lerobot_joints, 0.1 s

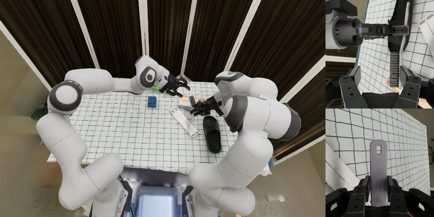R joints -27 18 14 -125 42 107 95, 460 -196 157, -22 76 -61, 8 63 77, 23. L joints 45 56 -78 -116 2 145 107, 543 -124 255, -13 -80 -59, -22 60 -77, 56. Camera -139 -12 1109, 55 1 -84, 6 -100 3
{"right_j1.pos": -26.7, "right_j2.pos": 18.2, "right_j3.pos": 13.8, "right_j4.pos": -125.5, "right_j5.pos": 42.1, "right_j6.pos": 106.7, "right_j7.pos": 94.7, "right_grip.pos": 27, "left_j1.pos": 45.3, "left_j2.pos": 56.2, "left_j3.pos": -77.6, "left_j4.pos": -115.9, "left_j5.pos": 2.0, "left_j6.pos": 145.1, "left_j7.pos": 107.0, "left_grip.pos": 66}

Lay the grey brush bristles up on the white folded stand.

{"right_j1.pos": -23.9, "right_j2.pos": 16.3, "right_j3.pos": 14.4, "right_j4.pos": -127.2, "right_j5.pos": 37.3, "right_j6.pos": 112.5, "right_j7.pos": 93.7, "right_grip.pos": 0, "left_j1.pos": 45.6, "left_j2.pos": 52.4, "left_j3.pos": -77.1, "left_j4.pos": -115.8, "left_j5.pos": 3.2, "left_j6.pos": 142.3, "left_j7.pos": 105.5, "left_grip.pos": 66}
